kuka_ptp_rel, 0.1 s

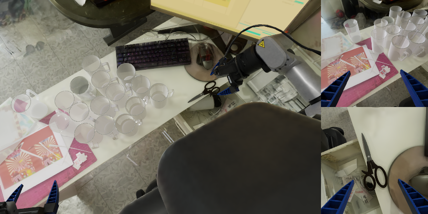R joints -2 -53 -3 -92 102 -80 9, 295 -349 60, 11 44 -89, 97 -23 1, 93. L joints 31 24 55 -123 -88 -78 -35, 244 414 221, 75 -32 -58, -39 -92 1, 102. Camera 132 32 889, 22 -12 -97, -49 -87 0

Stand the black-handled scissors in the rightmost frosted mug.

R: PTP_REL {A1 -1.98, A2 0.00, A3 1.94, A4 1.76, A5 0.52, A6 -0.67, A7 -3.59}
R: GRIP(92.0)
